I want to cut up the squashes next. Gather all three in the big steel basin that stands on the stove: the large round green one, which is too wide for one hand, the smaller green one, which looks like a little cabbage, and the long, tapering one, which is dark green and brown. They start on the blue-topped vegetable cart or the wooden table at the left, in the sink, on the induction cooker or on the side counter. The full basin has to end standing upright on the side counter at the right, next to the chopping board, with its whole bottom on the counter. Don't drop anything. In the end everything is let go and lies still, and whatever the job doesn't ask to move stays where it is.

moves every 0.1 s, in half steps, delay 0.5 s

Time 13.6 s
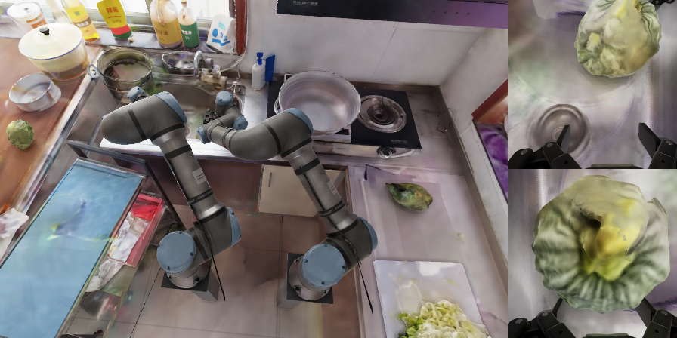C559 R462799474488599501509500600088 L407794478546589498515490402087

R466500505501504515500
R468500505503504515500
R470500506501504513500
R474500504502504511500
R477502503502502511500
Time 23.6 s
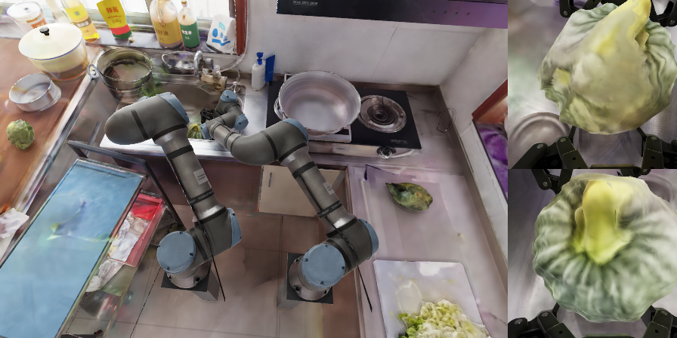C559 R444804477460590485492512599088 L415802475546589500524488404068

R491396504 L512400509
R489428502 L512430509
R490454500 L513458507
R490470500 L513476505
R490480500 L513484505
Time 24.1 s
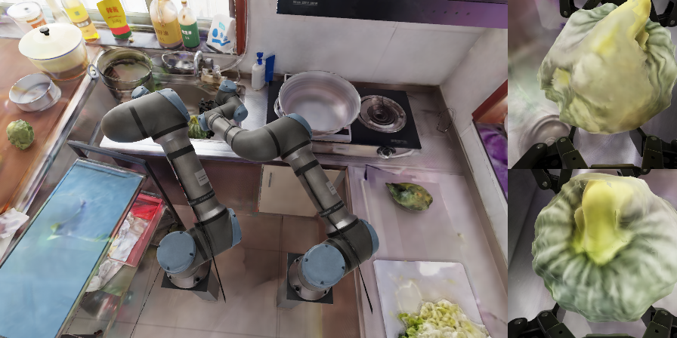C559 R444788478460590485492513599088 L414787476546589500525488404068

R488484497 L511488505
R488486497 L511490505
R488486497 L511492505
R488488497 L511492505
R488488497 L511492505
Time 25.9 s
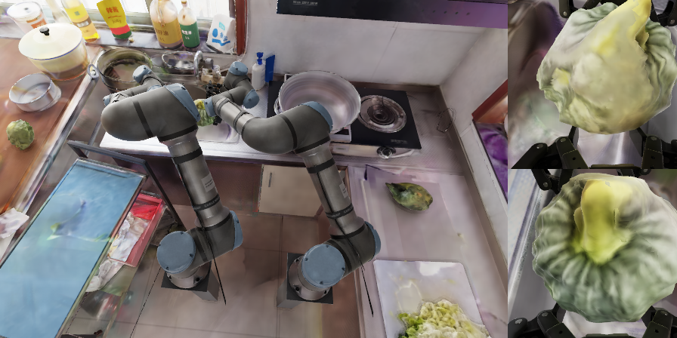C559 R458760477459591492497507600088 L428758476546589503520494402068

R587402485510506502500 L610404494511508498500
R594398482512506501500 L616398493511510498500
R598394483512508503500 L623392493513510499500
R611382482514508501500 L635380494513512499500
R587404485510506502500 L610402494511510498500
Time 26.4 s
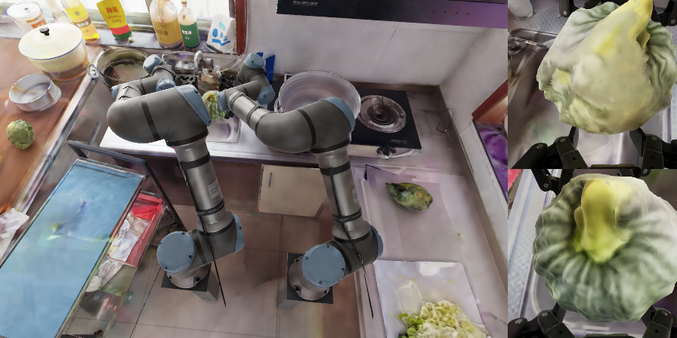C559 R474744475458591500501501600088 L444743476546589506515499401068

R594398484512506503500 L616396493511510498500
R598394483512506503500 L623392493513510499500
R611382482514508503500 L635380492513510499500
R587404485510506502500 L612402493511508498500
R594398482512506503500 L617396492511510498500
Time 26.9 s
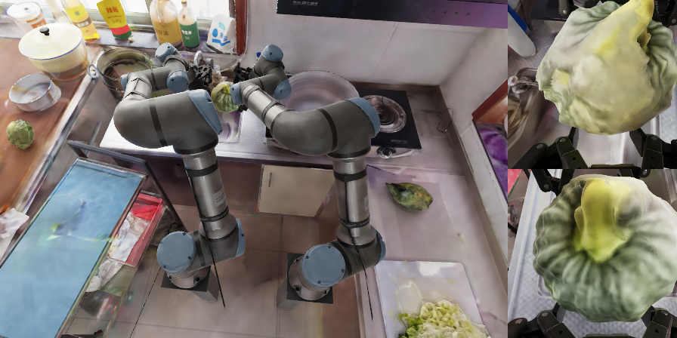C559 R490729473458591507506495600088 L460728475546588509511505401068

R599394481512508501500 L623390491513510499500
R611382482512508501500 L635380492513512497500
R587404485510506500500 L612400493511510498500
R571424487508504502500 L594422493509508498500
R552446489506502501500 L576442492507506497500
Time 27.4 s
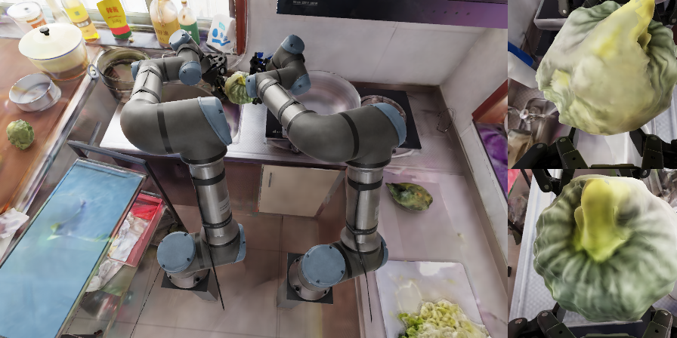C559 R506714471458590514510490599088 L476713474546588512507510401068

R541460491 L565456492505504497500
R537466492 L561462493505504497500
R535468491503500503500 L559464493
R535470491 L559466495
R535468491503500503500 L559466495504504499500
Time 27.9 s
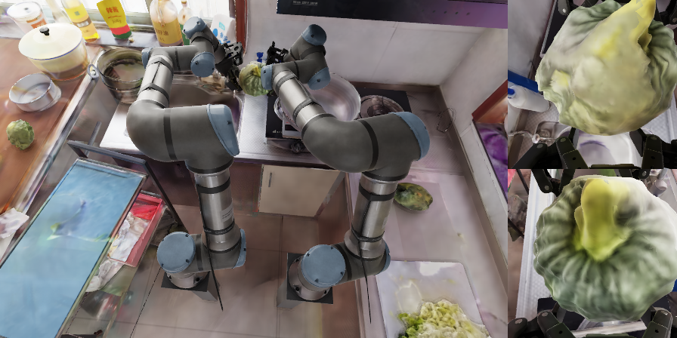C559 R521701469459589520514484598088 L491699474546587515502515401068

R532470493 L557468494
R532476493 L557472494
R533480491503500503500 L557476494
R535482491 L559480493
R537484492 L561482493
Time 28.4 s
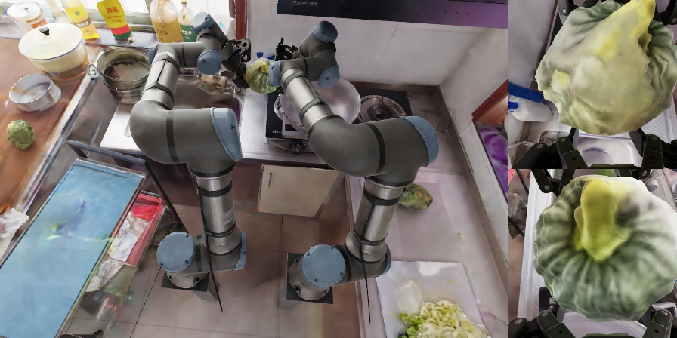C559 R528696469460589522515483597088 L499695473547587516501517401068

R537486492 L561484493
R539488492 L563486494
R539490492 L563486494
R537490492 L561488493502504498500
R537490492 L561488493
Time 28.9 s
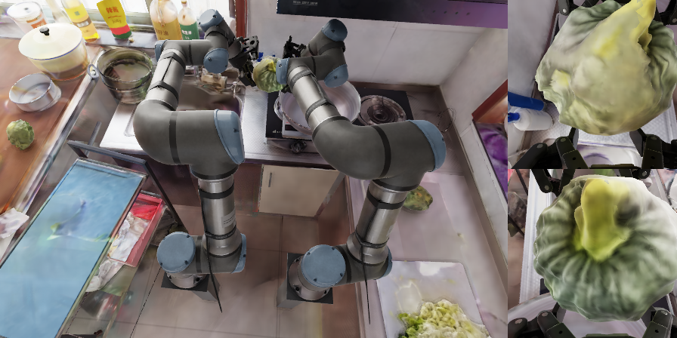C559 R535694468460589523516482597088 L505692472547587516501518402068

R537490492 L561490493
R537490492 L561492493
R538492494 L561492493
R538492494 L561492493
R538492494 L563494494
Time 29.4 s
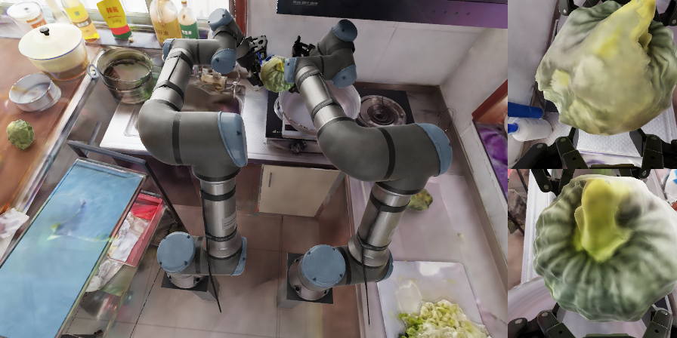C559 R542693467460588524517481597088 L513691472547587516500518402068

R538492494 L563494494
R536494494 L561494493
R536494494 L561494493
R536494494 L561494493
R536494494 L561494493
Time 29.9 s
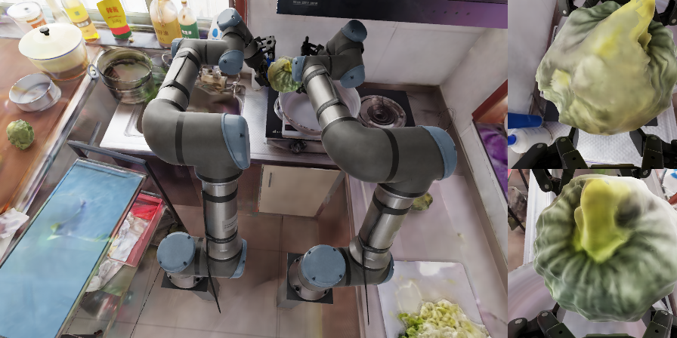C559 R549692466460588524517482597088 L520690471547587516500518402068

R538494494 L561494493
R538496494 L561494493
R538496494 L561494493
R538496494 L561494493
R536496494 L559494493
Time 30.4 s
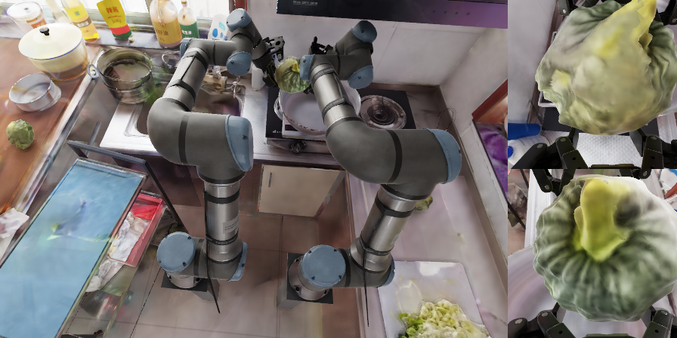C559 R557692465460588524517481597088 L527690470547587516500518402068

R536496494 L559494493
R536496494 L561494493
R538498494 L561494493
R538498496 L561494493
R536498496 L559492493
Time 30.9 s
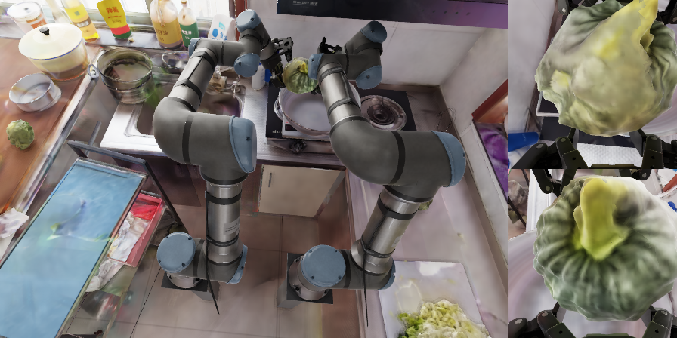C559 R564692465460588524517481597088 L535691470547587516500518402068

R534498495 L557492494
R530496496 L553492493
R528496496 L551492493
R523498497 L546492494
R517498496 L542494495
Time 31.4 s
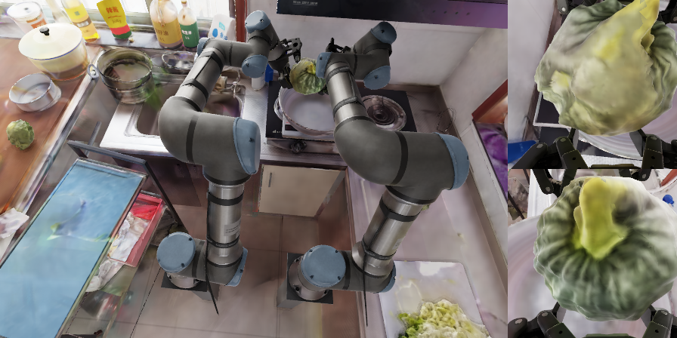C559 R571692464460588524517481597088 L542691469547587516499518402068

R515498497 L538494494
R513498497 L536494496
R511498498 L534492495
R509496498 L532492495
R507496497 L532492495
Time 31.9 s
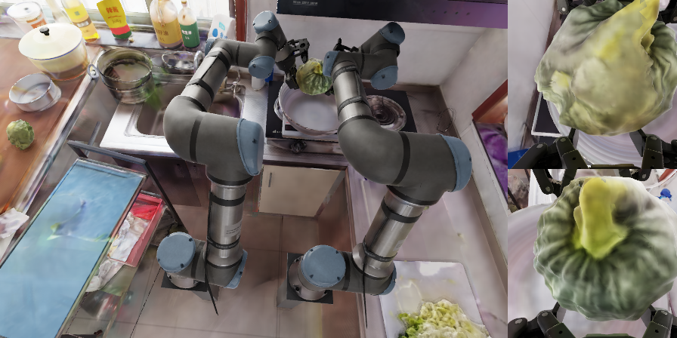C559 R577692463460588524517481597088 L548691468547587516500518402068

R507496497 L530492496
R504498499 L528492496
R502498498 L526494496
R500498498 L523494497
R500498498 L523494497
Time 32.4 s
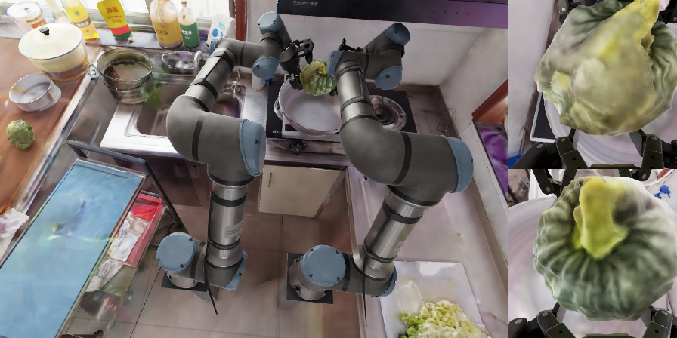C559 R581692463460588524517481597088 L552691468547587516500518402068

R498498498 L523492497
R498498500 L521492497
R498498500 L521492497
R498498500 L521492497
R498498500 L521492497
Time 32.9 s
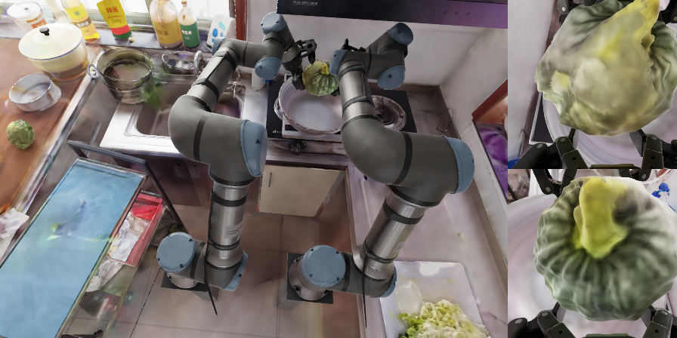C559 R583692463460588524517481597088 L554691468547587516499518402068

R498498500 L521492497
R498498500 L521492497
R496498499 L519492496
R496498499 L519492496
R496498499 L519492496
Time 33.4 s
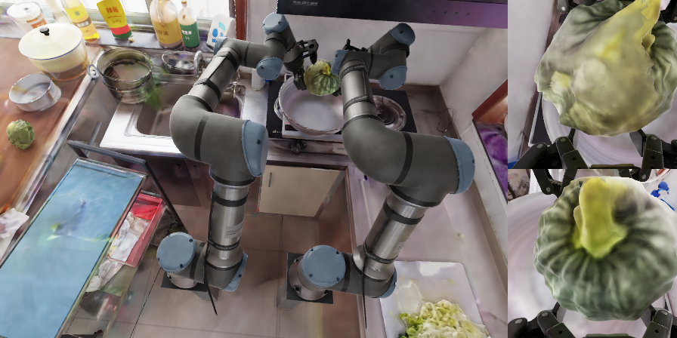C559 R585692463460588524516481597088 L555691468547587516499518402068

R496498499 L519492496
R494498499 L517492496
R492498498 L515492497
R490498500 L513492497
R490498500 L513492497
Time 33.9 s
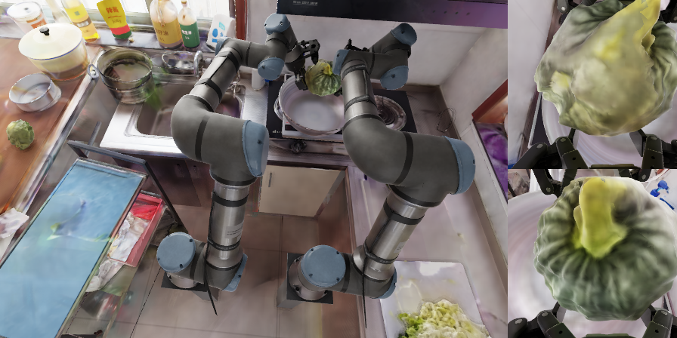C559 R586692463460588524516481597088 L557691468547587516500518402068

R490498500 L513492497
R490498500 L513492497
R490498500 L513492497
R490510500 L513504497
R490522500 L511516496
R490532500 L511528496
R490544498 L512538494
R490542498 L512536494
R490544498 L512538494
R490544498 L512540494
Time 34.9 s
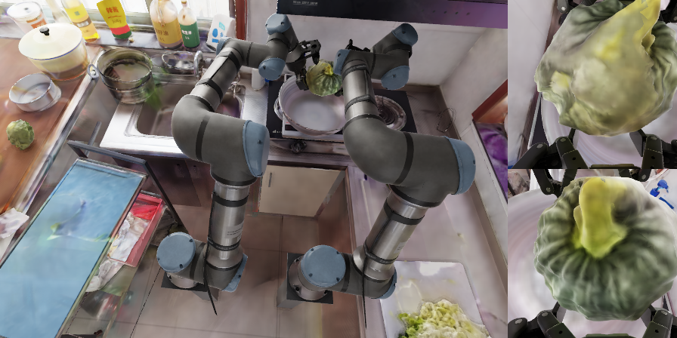C559 R587692463460588524516481597088 L557691468547587516500518402068

R491546496 L512542494
R491548496 L512544494
R491550496 L510544494
R490550498 L509544496
R490550498 L509544496
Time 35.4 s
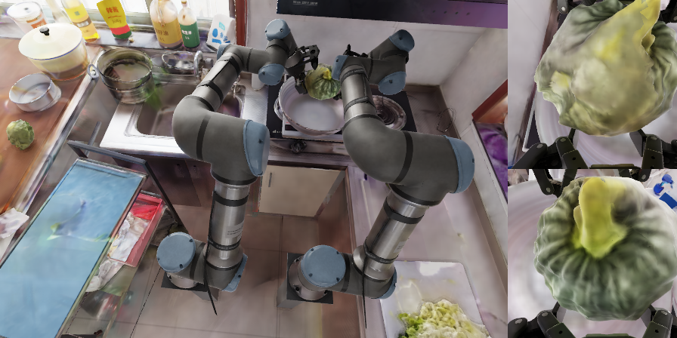C559 R587698463460588524516481597088 L557696468547587516500519402068

R492546498 L509540496
R492546498 L509540496
R492546498 L509542496
R493548496 L509544496
R493550496 L509544496
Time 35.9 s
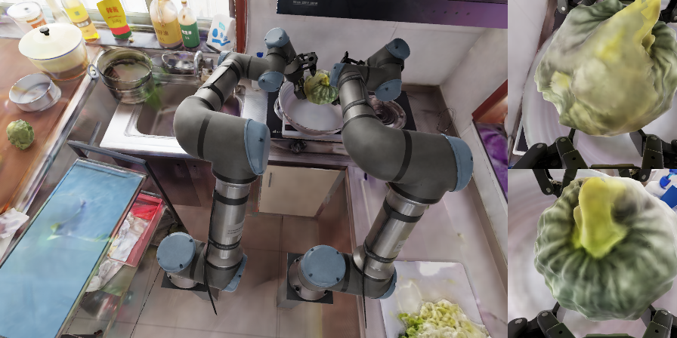C559 R587705462460588524516481597088 L557704467547587516499519402068

R493550496 L509546496
R493544496 L509538496
R495540497 L509534496
R494538499 L507532495
R494536499 L507530495
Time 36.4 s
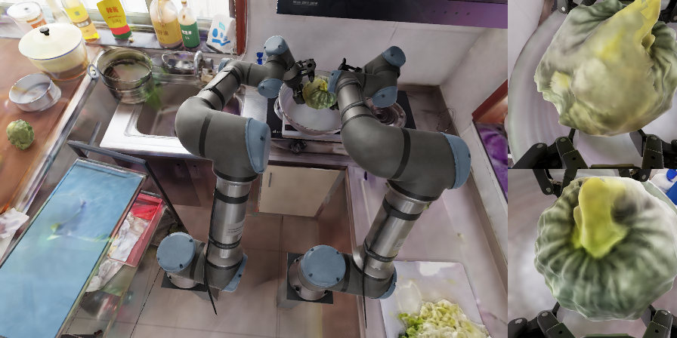C559 R587712462459588524516481597088 L557711467547587516499519402068

R494534499 L507528495
R498526498 L505520497
R502518498 L500514498
R507508497 L496504499
R511502498 L492498498
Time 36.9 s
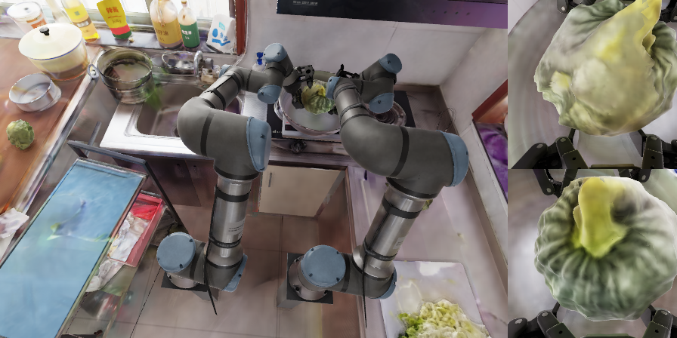C559 R587718462459588524516481597088 L557717467547587516499519402068

R513496497 L488494499
R515492497 L485490501
R519474498 L484470500
R521458499 L480454499
R522428495 L478426497
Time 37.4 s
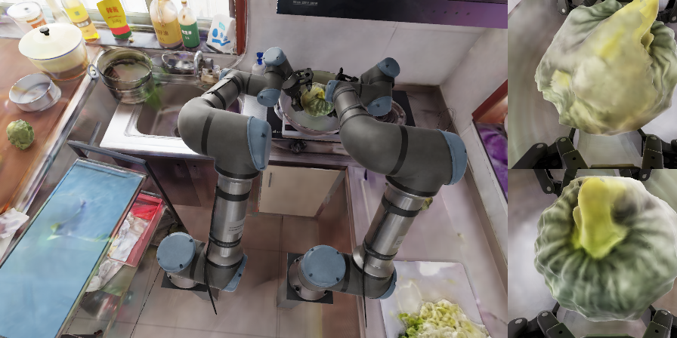C559 R587721462459588524516481597088 L557720467547587516499519402068

R522402493 L479400495
R527376473 L470376479500500498519
R533360454 L462360461500500498519
R536368442 L458368450500500500519
R535380436 L455378445502500500519
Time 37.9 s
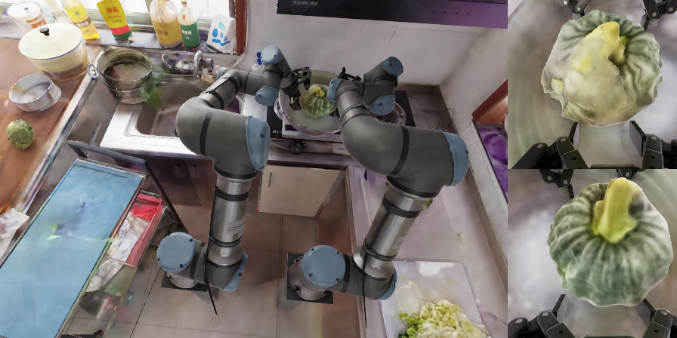C559 R589720462459588523516482597087 L555718467547587516499518402068

R528414449 L465414455502500500506
R518444465 L476446468
R511468480 L486470480
R507482489 L494484490
R503490495 L497490493
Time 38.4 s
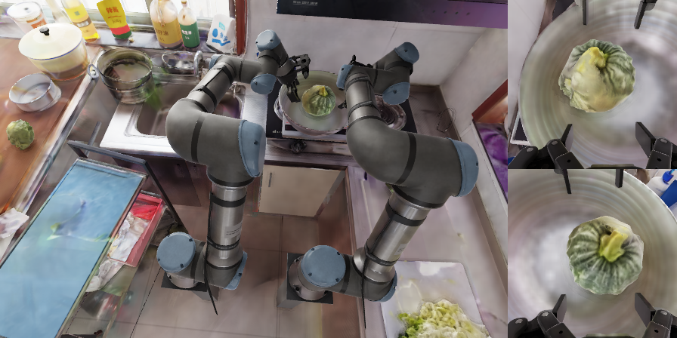C559 R593703457458588523516482597087 L550701463548586516499518402084

R503492497 L499494496
R500496500 L498496498
hold
hold
hold
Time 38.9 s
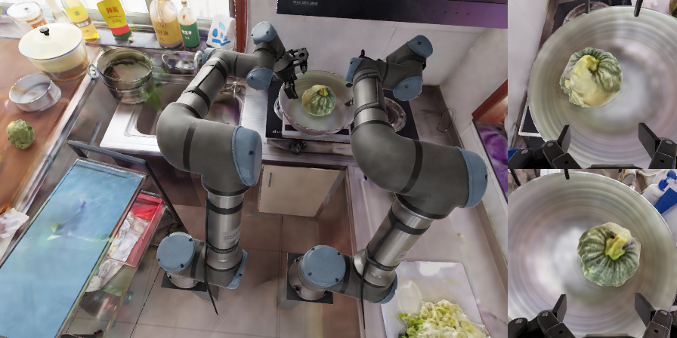C559 R596695452458588523516482597087 L547693459548586516499519402087

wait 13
R520506494496506499500
R569518483486518499500
R645538459470538497500
R726558424449558497500
R700550430455552498500
R751562389443566497500
R689546407457550499500
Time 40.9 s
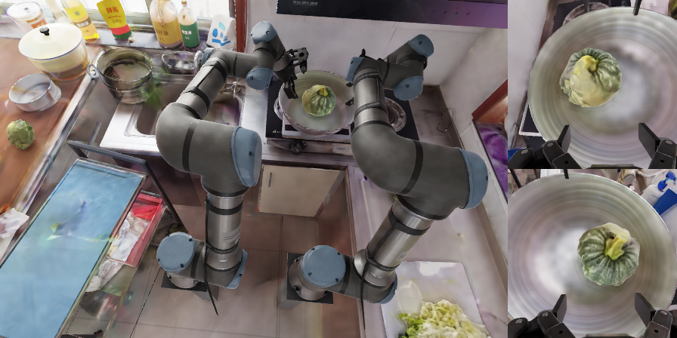C559 R597694452459588524516482597087 L547692459548586516499519402087

R735556358443564499500
R680542385457550500500
R723550331442564501500
R668536366456550502500
R700542314444560504500
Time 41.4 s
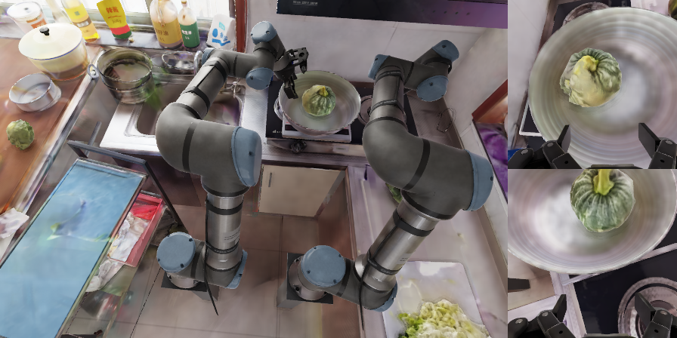C559 R624701443465593514540502592087 L547692459548586516499519402087

R650530353456546502500
R668534308448554505500
R668532284445558506500
R632524323456546506500
R618520324457544507500
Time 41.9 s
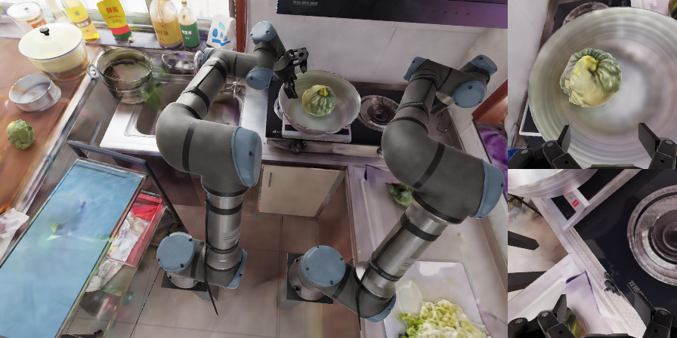C559 R655708422467594499565524572087 L547692459548586516499519402087

R587514362468534505500
R559510403477524503500
R536506439485514503500
R518502467491508502500
R510502484
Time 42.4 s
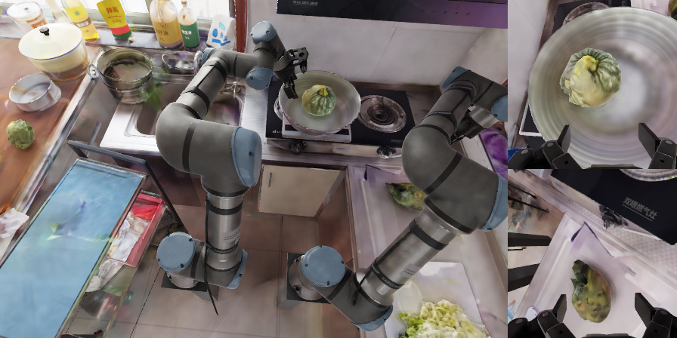C559 R680713395462591484580541543087 L547692459548586516499519402087

R504500493
R503500497
hold
hold
hold
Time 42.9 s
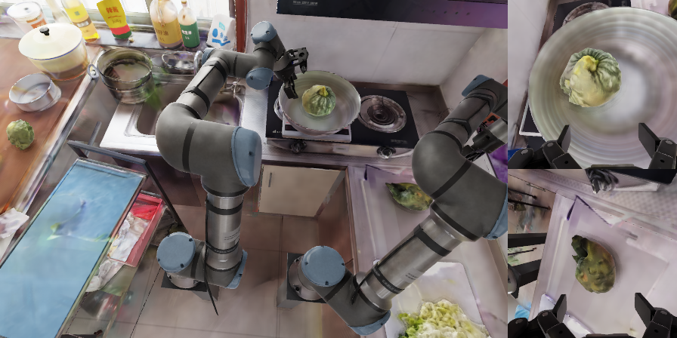C559 R688714381458588479584547529087 L547692459548586516499519402087

hold
hold
R495512503499492506500
R491522504495484511500
R491522504496484509500
